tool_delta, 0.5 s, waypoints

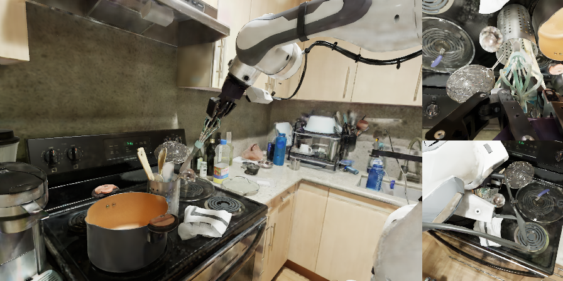R 6 73 724, -43 86 28, -55 0 -84, 27. Camera 515, 1 18 98, 100 -7 0

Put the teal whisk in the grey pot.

R497497502501501501473
